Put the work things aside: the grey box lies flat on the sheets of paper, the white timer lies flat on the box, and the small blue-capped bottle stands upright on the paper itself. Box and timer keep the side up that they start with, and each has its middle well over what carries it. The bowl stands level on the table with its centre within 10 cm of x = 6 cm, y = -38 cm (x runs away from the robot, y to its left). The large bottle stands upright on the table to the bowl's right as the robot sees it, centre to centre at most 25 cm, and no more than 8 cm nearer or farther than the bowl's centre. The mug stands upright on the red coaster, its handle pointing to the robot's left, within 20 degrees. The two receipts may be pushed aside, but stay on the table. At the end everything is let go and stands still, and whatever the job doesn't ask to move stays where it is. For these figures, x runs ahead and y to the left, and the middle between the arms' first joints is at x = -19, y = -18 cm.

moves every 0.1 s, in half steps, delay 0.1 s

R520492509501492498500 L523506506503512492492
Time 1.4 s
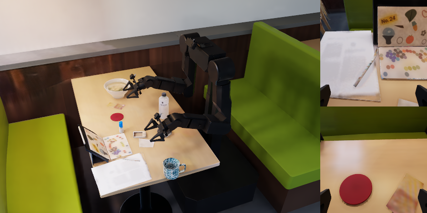C534 R439765683412537469467502594099e545777735 L480767576412537469466499594099e595776605

R538486518503482497500 L546516515506522483492
R571474539507470498500 L578520514500534472500
R593468549508462495500 L592520527502546467500
R609466544512456496500 L589518535494548464500
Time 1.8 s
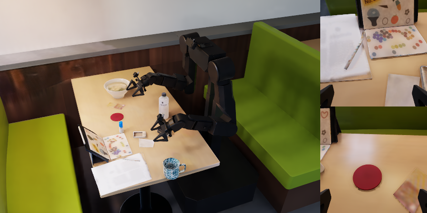C534 R452763686424542451448505585099e549772748 L492772583416554495491496600091e604772595

R615464529513452498500 L579518542492550463500
R620474516514450497500 L561520561494552464500
R621480506514448497500 L552524566488552464500
R622488493513448498500 L536524583487556465500
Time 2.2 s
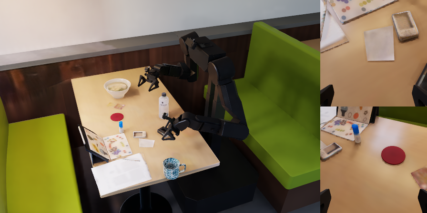C534 R476758688449549429420503560099e555760771 L506778593437576518526499596091e609764579

R621494485513448498500 L522518587484556469500
R617496477512450496500 L505512591482554472500
R614498474513452498500 L500518598482552472500e390488447
R592498476509462499500 L492514586486542480500e394484453
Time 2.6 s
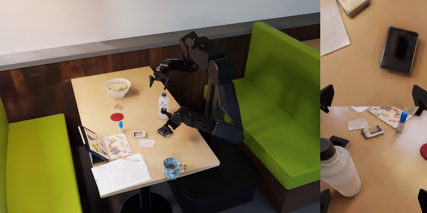C534 R498757685475556421405500530099e555750782 L509781612464590527560500580091e597761570

R571498481507472498500 L495516560483534483500
R538498490503484499500e498500499 L496512528493516491500
R517496495500492500500e503504497 L499512515499506496500e481496493
L500508500e494494493
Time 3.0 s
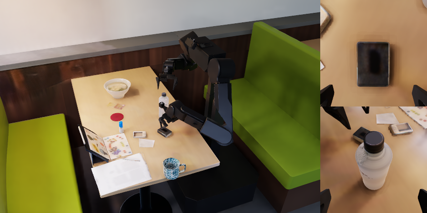C534 R507757682486559421402501517099e554747784 L508782620474593525571502570091e585760566

L501508498
R501496498 L500506494
R501496498 L502508494
L501506496
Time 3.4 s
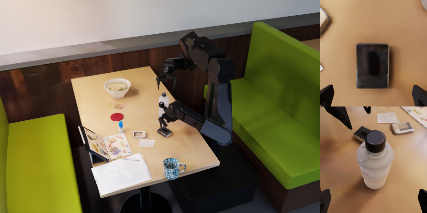C534 R507757682487559421401501517099e554748784 L508783620474593525571501570091e584759565

hold
hold
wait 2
L496520505
L490542509
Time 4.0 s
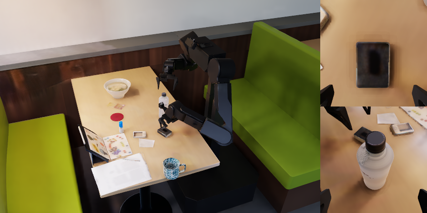C534 R508757682487559420401501517099e554748784 L508784620474593525571501570091e583759565

L490560511e486494493
L491566518e480492491
L494558511497502497500
L490548503
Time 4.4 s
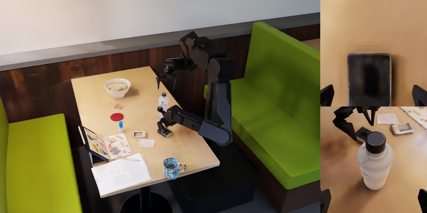C534 R508757682487559420401501517099e554748784 L505795622475593526572500570091e582759564

L494528504499500497484
L499512508501500498484e491500501
L497500508500500500492e492498497
L499498504
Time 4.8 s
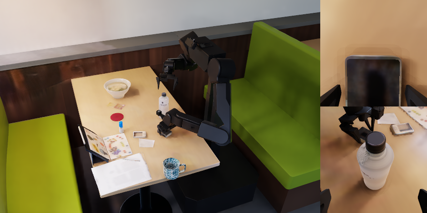C534 R508757682487559420401501517099e554748784 L505799623476594525572500570074e581759565

L497498503
L499498504
L499498502502500501460
L499498502502500501460
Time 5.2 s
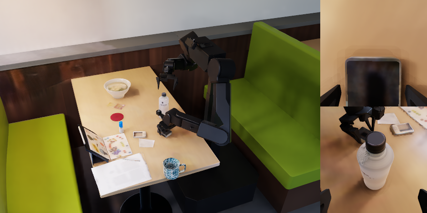C534 R508757682487559420401501517099e554748784 L505799623476594525572500570068e580759564

L499500502500500500460
L501500503500500500460
L500500500499500502460
L500500500499500502460
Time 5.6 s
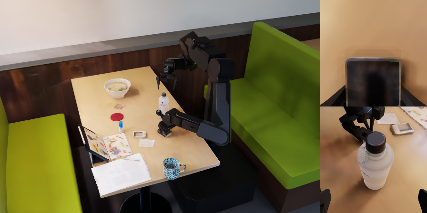C534 R508757682487559420401501517099e554748784 L505799623476594525572500570057e580759564

L500484500
L500466500
L500454500
L492438504502502505490e474474471
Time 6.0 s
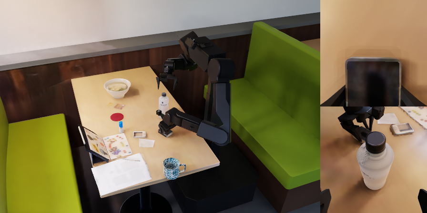C534 R508757682487559420401501517099e554748784 L506796623478595524571498570057e579758563

L489452502502502507490e476474472
L494474498497504508490
L504494506
L507496509
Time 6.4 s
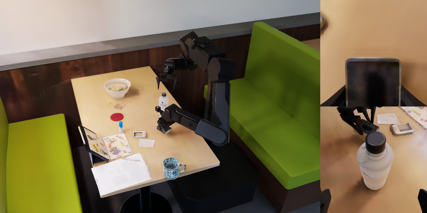C534 R508757682487559420401501517099e554748784 L504791622476594524570500571057e577755561

L505496508
L505494508
L504496506
L503500503
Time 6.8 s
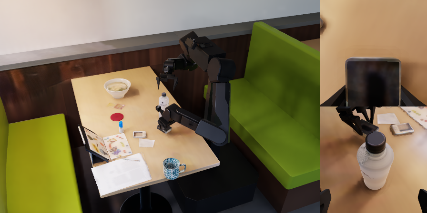C534 R508757682487559420401501517099e554748784 L504790622475594524571500570057e577755561

hold
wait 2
L490500475
L477498451
L459500404e483438441
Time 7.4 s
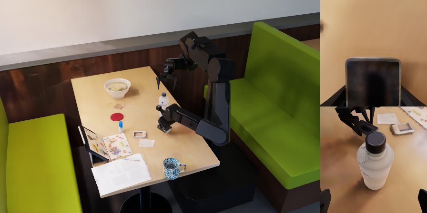C534 R508757682487559420401501517099e554748784 L505790622476593527573499568057e577752558

L434498365496494501490e476422432
L433504341490494498490
L437510351495490496490
L435506353497490497490
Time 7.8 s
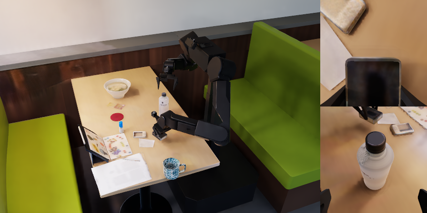C534 R508757682487559420401501517099e554748784 L496789602475593527574500567057e574742549

L430500347497490497490
L431496340496488499490
L434498344498488499490
L438500343499488497490
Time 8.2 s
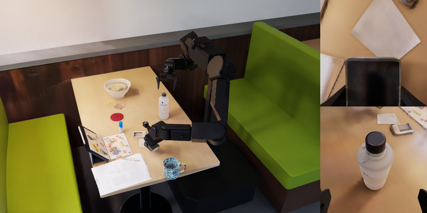C534 R508757682487559420401501517099e554748784 L483789575476593527575501566057e566732544

L437500341497486497490
L440504361499486497490
L447510383501488496490
L468530418502490494490
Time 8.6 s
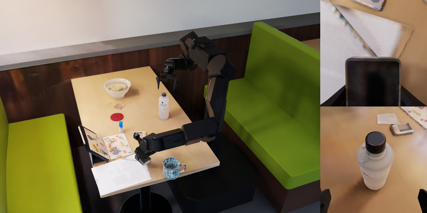C534 R508757682487559420401501517099e554748784 L472790549475594524575503567057e555725543

L481542442503488497490
L497544473503494497490
L502536488502494494490
L497512490
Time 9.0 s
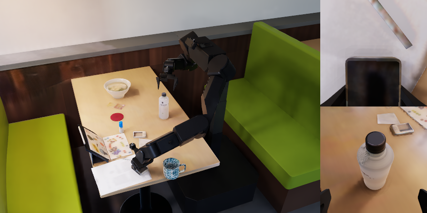C534 R508757682487559420401501517099e554748784 L470797543475594525573501569057e546722546

L496502494
L498502495
L498502495
L498502495
L498502495
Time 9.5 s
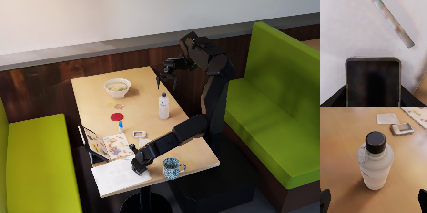C534 R508757682487559420401501517099e554748784 L469798543475594525572501569057e545722546

L499502496
hold
hold
hold
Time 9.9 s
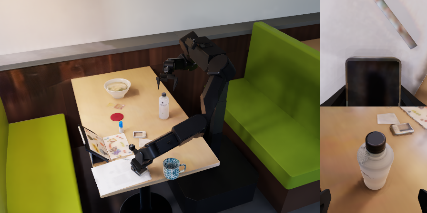C534 R508757682487559420401501517099e554748784 L469798542475594525572500570057e545722546

hold
R496514482 L501502498500500500524
R492526463 L501502498500500500524
R486536446 L503500499500500500521
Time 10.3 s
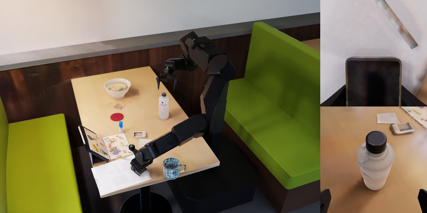C534 R508758679487558420401500517099e554751781 L469798542476594524571500570075e545722546

R478546443 L499496504500500500505
R481550446 L497470508
R484548450 L493444512503502503500
R485544458 L481436546503506510483
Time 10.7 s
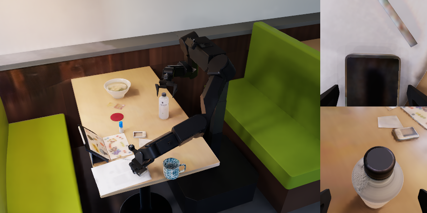C534 R506765669486558420401500517099e552761770 L469794543477594524571499571079e546723546

R486540463 L474440578505508510483
R489526477501500498483 L464458617509514512490
R491514490501500498483 L456468631509514512500
R491510501503502499492e501504492 L452470642509514512500
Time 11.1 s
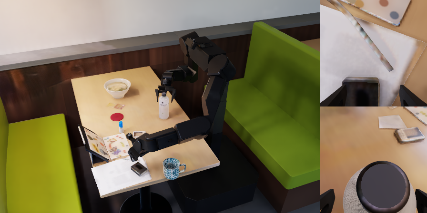C534 R505769664487558419401501517085e551765765 L464786556474592528571500570061e548725546

R491510501e501504492 L454470643511516510500
R492510499503502499460 L456468637511514510500
R493512502503500499460 L456468631509512510500
R495508502502500501460 L461470635511514510500
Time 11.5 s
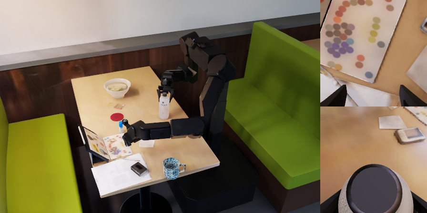C534 R505769663487558419401501517064e552765764 L453780583470589535576500565061e541732554

R492510504503502499460 L463470636511512510500
R495510502503500499460 L465474632510512508500
R497508501503500499460 L468476629508512507500
R496508501 L474480599507510505500e463522548
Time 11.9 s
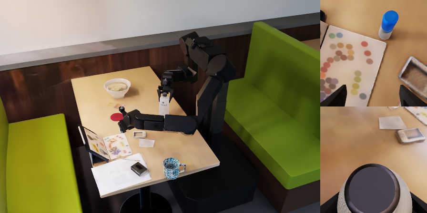C534 R505769663487557419401501517063e551765764 L445776608468584543579499561061e533736562

R495508502 L482480572504510506500e474516537
R495492502 L488484532503502503500
R497474501 L499494508
R500458500 L501496498
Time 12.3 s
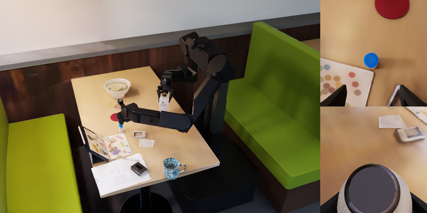C534 R504769664487560421402503518063e550766763 L443774618468583546582500557061e529738568

R503442499 L501496498
R505444493493496508490 L501496496
R505454491491496512490 L501496496
R508470495493496508490 L501496498
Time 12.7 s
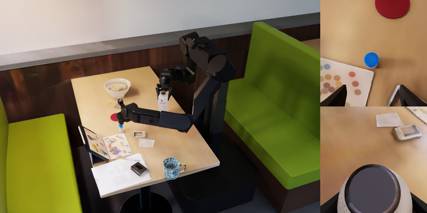C534 R503765664487561422402503519063e547766763 L443774618468583546582500558061e529738568

R510474495495498507490
R510474497495498507490
R510472495493496506490
R508480496496498505490
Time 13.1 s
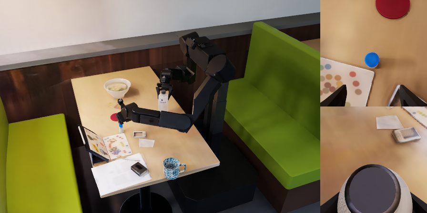C534 R504763664487560421402502518063e547766763 L443774618468583546582500558061e529738568

R504490499
R503494499
hold
hold
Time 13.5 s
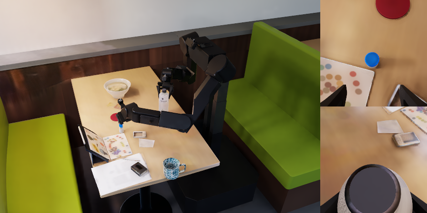C534 R504762664486559420402501518063e547765765 L443774618468583546582500557061e529738568

hold
R490500522
R479500546
R463508584
R453514604505502498490
R448526617508504495490
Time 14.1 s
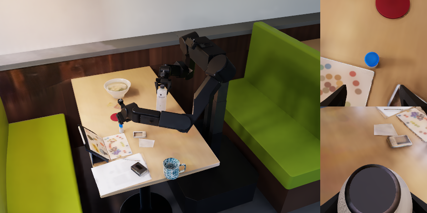C534 R500758673487555418401498515063e545758773 L443774618468583546582500557061e529738568

R441528619508508495490
R441526621508508495490
R443522620507508494490
R438522622507508494490
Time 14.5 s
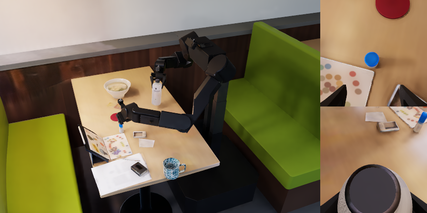C534 R492759693488557418401498513063e547742789 L443774618468583546582500557061e529738568

R439520625505508493490
R436520628505510493490
R436518628505512493490
R440520618505512493490
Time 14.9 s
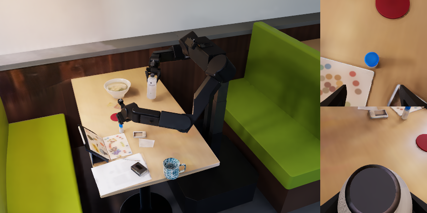C534 R482760716489557419401498512063e547730796 L443774618468583546582500557061e529738568

R444522612502512494490
R457540582502510494490
R466556558504512495490
R477542528497510497490
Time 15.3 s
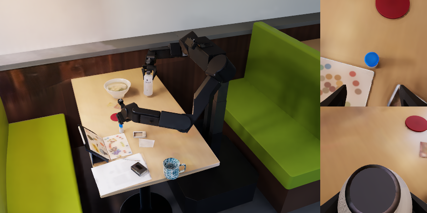C534 R475767732489561422401499514063e546728797 L443774618468583546582500557061e529738568

R486530510494508498490
R490518509e496502499
R490514511499506497490e496492505
R496514516502504494490
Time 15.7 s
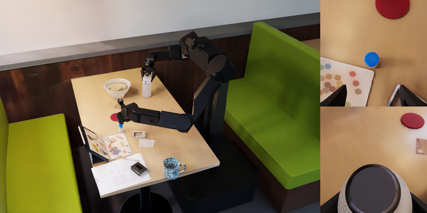C534 R474769730486557419401498516063e546732796 L443774618468583546582500557061e529738568

R498512516502504494490
R498514518504504495490
R496514518503504497490
R497512514501504496490
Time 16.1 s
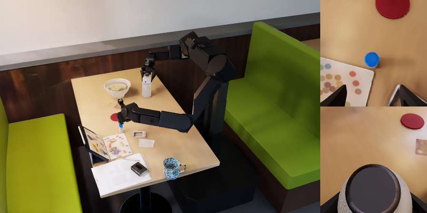C534 R474769731487557419401498515063e545731796 L443774618468583546582500557061e529738568

R498510512
R500510511
R500510511
R501510509
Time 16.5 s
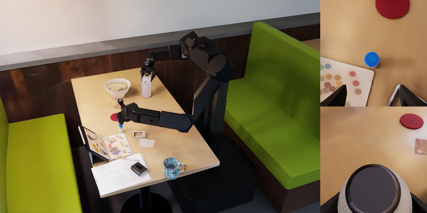C534 R473769731486557419401499516063e545731796 L443774618468583546582500557061e529738568

R501512509
R501510509503502497538 L493518506
R501510509503502497538 L486534514
R502508507501502498532 L482556519
R504502499500500500512 L482570532
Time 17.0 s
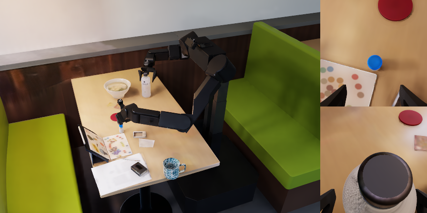C534 R473770733486558420401500517098e546729797 L440777619465582546582502558061e527738570

R508486518e504462518 L485572531
R511468540e507442528 L487568523
R505446568512494502460 L489560517
R493426572510492508460 L491552514
